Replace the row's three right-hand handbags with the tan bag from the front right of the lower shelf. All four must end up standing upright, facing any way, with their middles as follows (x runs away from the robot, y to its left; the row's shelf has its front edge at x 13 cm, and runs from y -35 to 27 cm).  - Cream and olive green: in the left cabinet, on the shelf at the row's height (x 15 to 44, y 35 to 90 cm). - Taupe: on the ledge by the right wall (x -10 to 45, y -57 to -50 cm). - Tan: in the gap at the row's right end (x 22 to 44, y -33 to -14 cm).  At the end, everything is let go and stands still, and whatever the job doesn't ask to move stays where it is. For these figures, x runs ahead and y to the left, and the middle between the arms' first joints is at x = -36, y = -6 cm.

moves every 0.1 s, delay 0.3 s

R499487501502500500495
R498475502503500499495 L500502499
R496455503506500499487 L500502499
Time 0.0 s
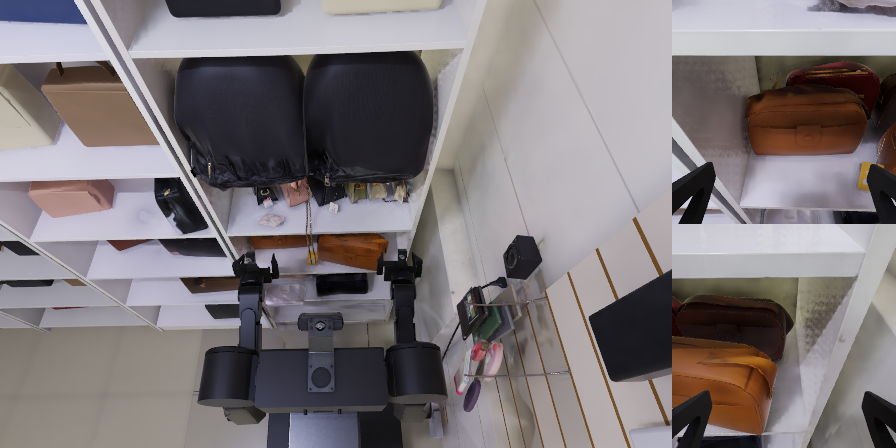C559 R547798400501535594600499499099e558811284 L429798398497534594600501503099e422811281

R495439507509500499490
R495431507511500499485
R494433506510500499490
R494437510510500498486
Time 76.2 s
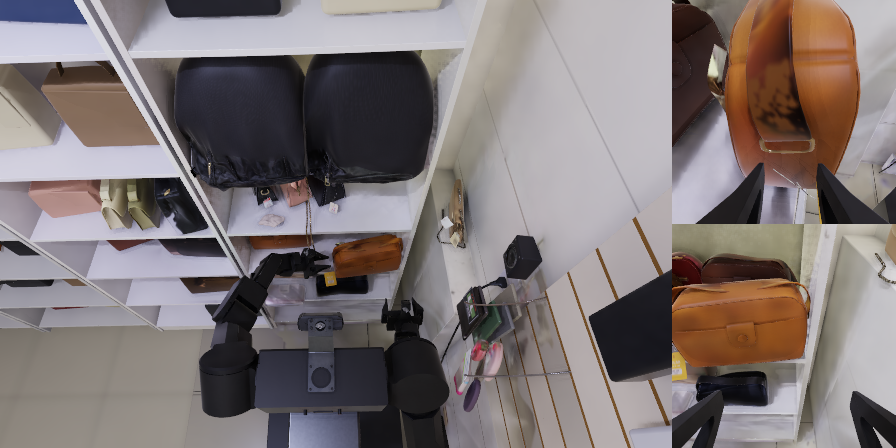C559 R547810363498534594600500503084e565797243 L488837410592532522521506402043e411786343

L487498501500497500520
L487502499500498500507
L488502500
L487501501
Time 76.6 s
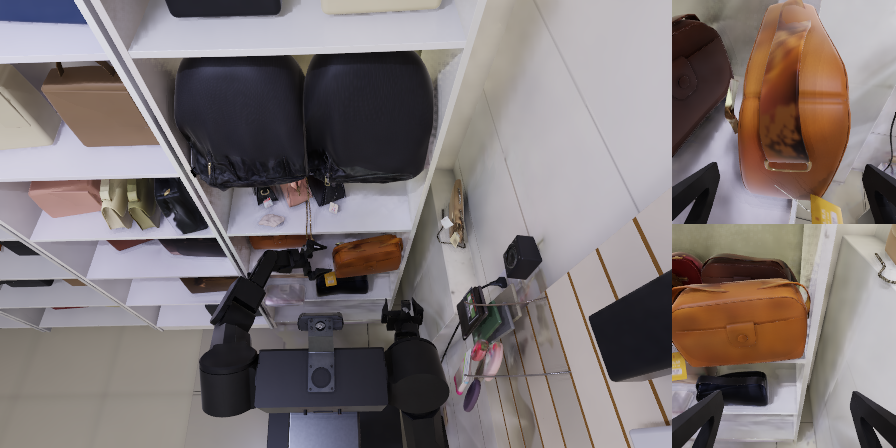C559 R547810363498534594600500503084e565797243 L488831410593531521521501402096e410786342

L488501501
L491501501
L496501500
hold
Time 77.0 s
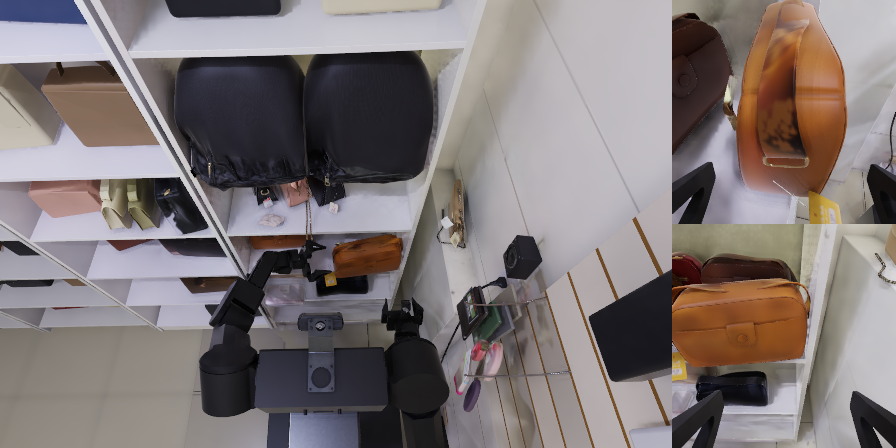C559 R547810363498534594600500503084e565797243 L487831410593531521522501402099e409786341

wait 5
L508501500
L517500501
L526499501
L534497500
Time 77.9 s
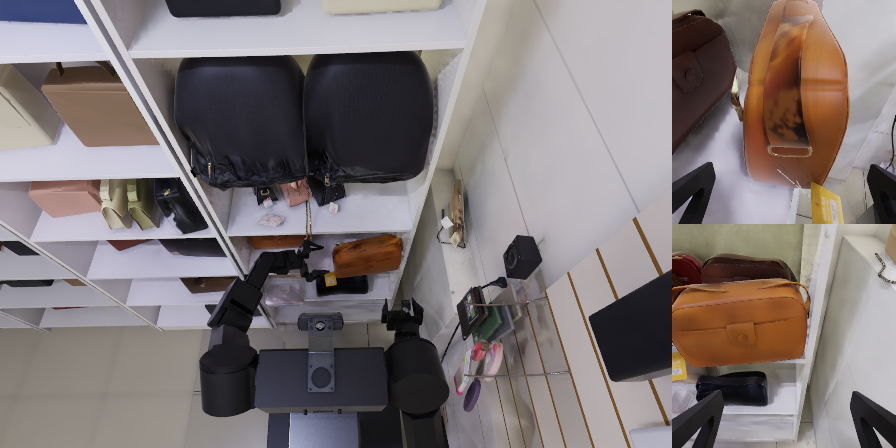C559 R547810363498534594600500503084e565797243 L485832410592531523523501403099e408787340

L538497501
L534499503
L531500505
L531498506
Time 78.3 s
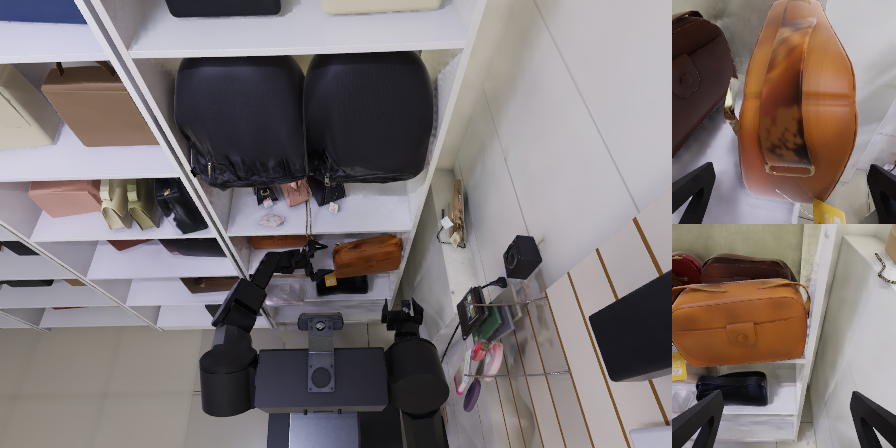C559 R547810363498534594600500503084e565797243 L491832411592531523524502403099e411787341

L531499504
L530500502
L522501500
L515500499
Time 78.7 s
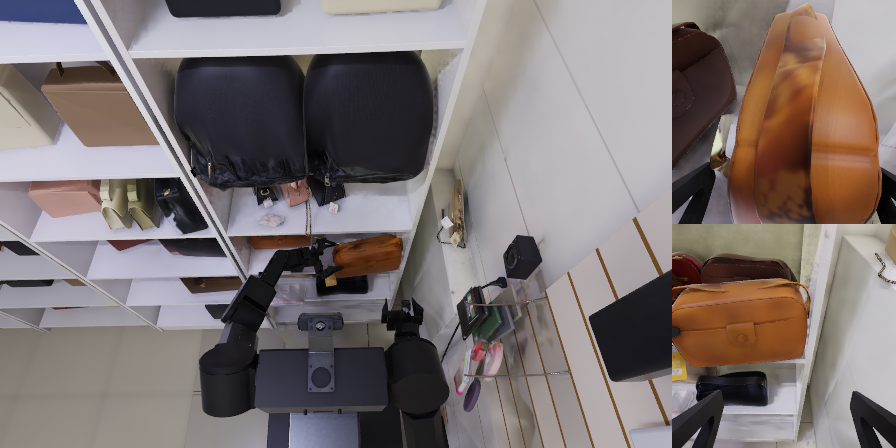C559 R547810363498534594600500503084e565797243 L499831414592530525525501403099e418787344

L510501498
L509500499
L510500499
L510500499500501500460
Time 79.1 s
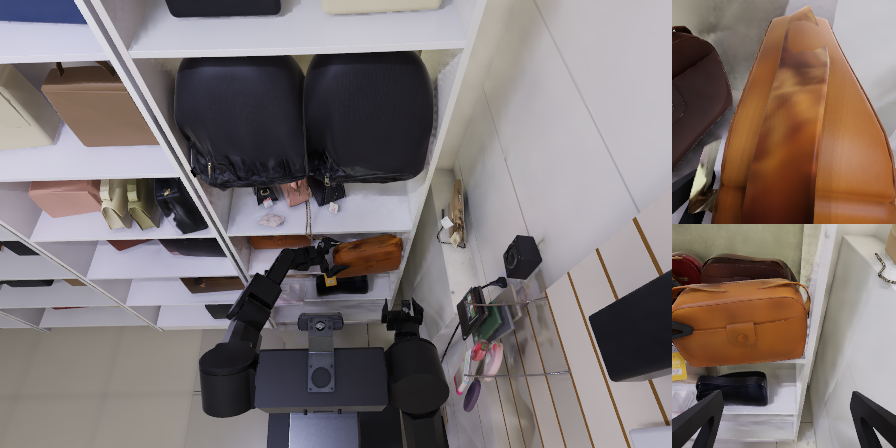C559 R547810363498534594600500503084e565797243 L504831414592530524525500403099e421787346

L509499498500501500460
L506499499500501500460
L505498499500500499460
L504499499500500500460
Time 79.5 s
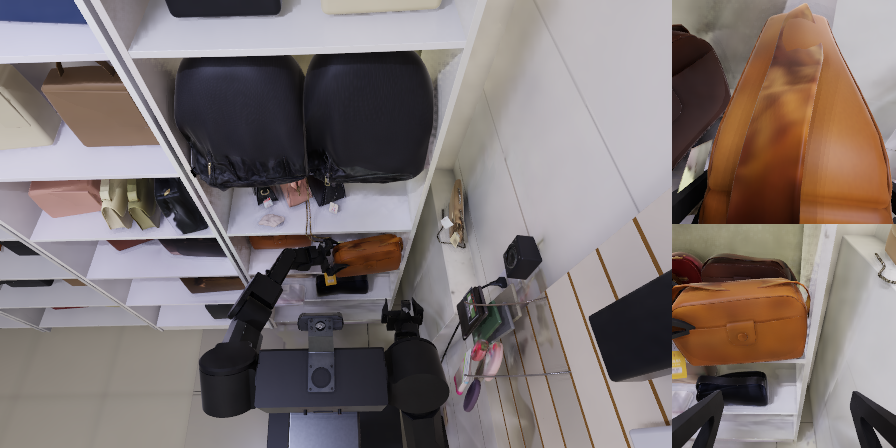C559 R547810363498534594600500503084e565797243 L505832414592530524525500403083e422787346

L504498498500501499460
L503499498
L502499499
L499492498500500498490
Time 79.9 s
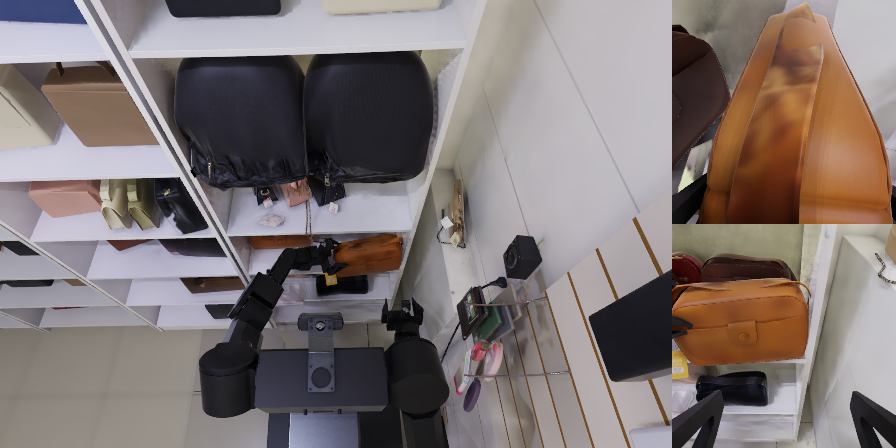C559 R547810363498534594600500503084e565797243 L505832414592531524525500403081e422787346

L496485498501500497490
L493480498502500495490
L489479497502500494490
L490483501502500496490
L490487505502499498490
L490489508502498498490
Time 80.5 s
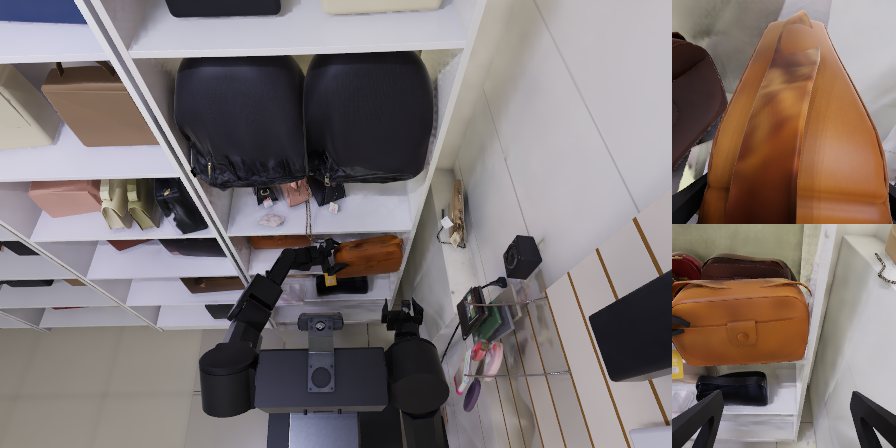C559 R547810363498534594600500503084e565797243 L506829413593529523524500403081e421788345

L490490507502498498490
L489491507502498499490
L489491507502498499490
L490494507
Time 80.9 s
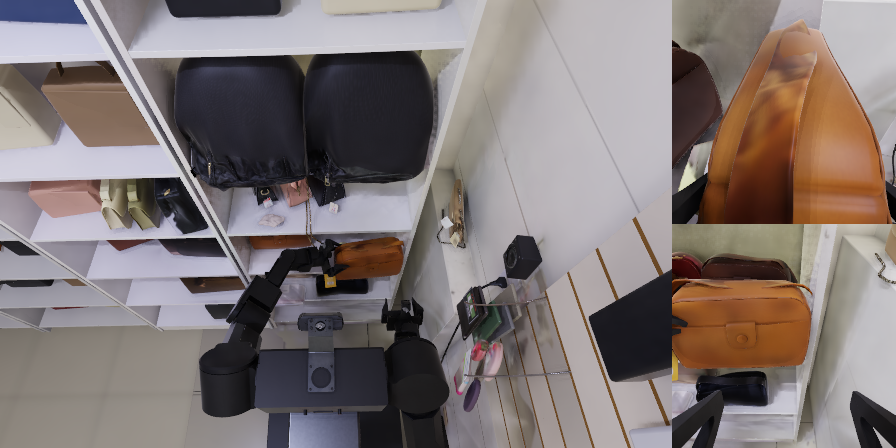C559 R547810363498534594600500503084e565797243 L506828411594528521522499403081e420789344

L493498504
L497499502
L499498502
L499499501
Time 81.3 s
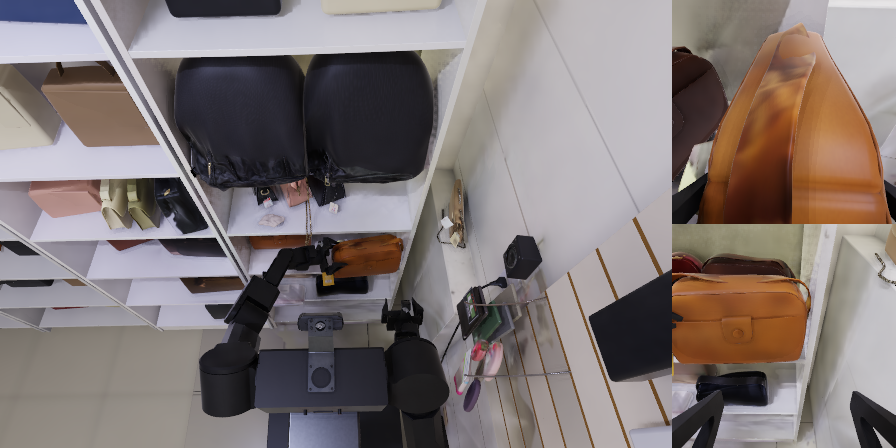C559 R547810363498534594600500503084e565797243 L504826412594527523524500403080e419788344

hold
hold
hold
hold
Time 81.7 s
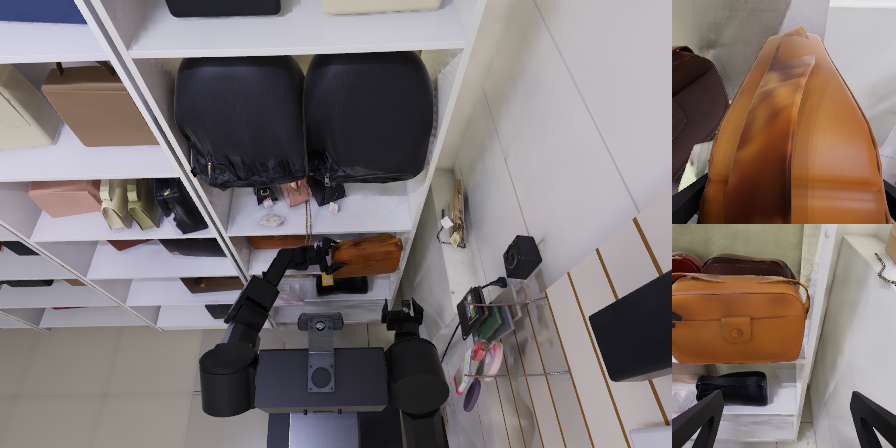C559 R547810363498534594600500503084e565797243 L504826413594527523524500403080e419788344

hold
hold
hold
hold
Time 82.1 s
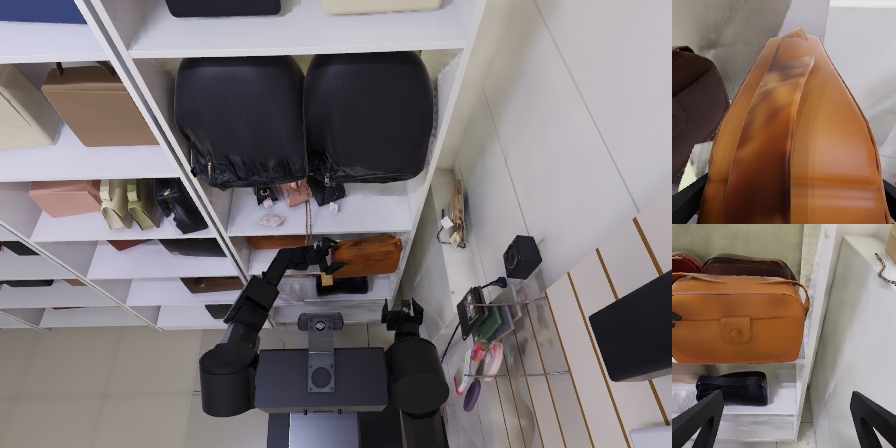C559 R547810363498534594600500503084e565797243 L503826413594527523524500403080e419788343

hold
hold
hold
hold
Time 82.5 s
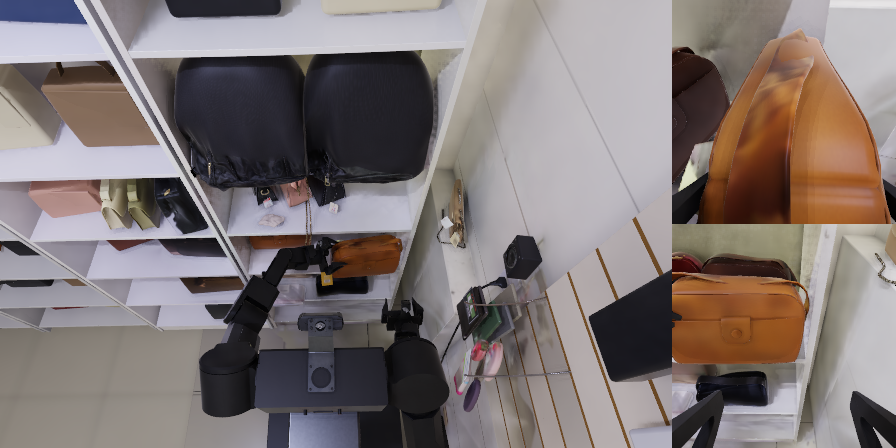C559 R547810363498534594600500503084e565797243 L503826413594526523524500403081e419788343

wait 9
L497500488500501500490
L495499475501502499490
L493499463501503498490
L495501456500504499490
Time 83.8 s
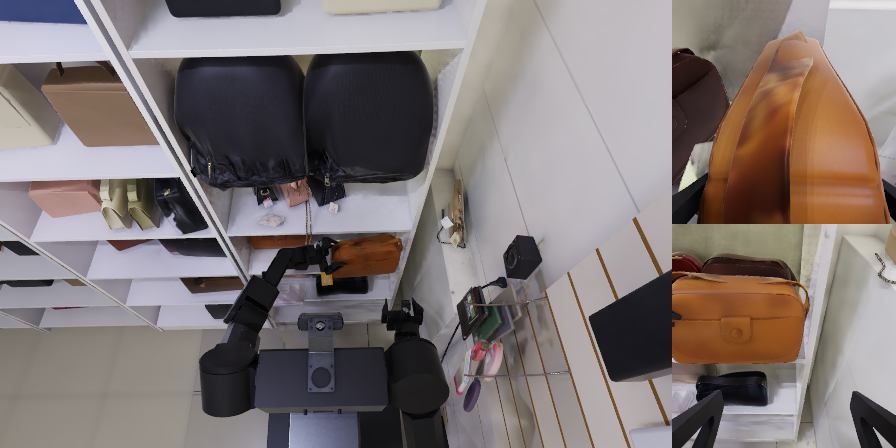C559 R547810363498534594600500503084e565797243 L503825413594527523524501403080e418789342

L499496460502504499490
L499493461502504498490
L498492460501504498490
L497492464502504498490
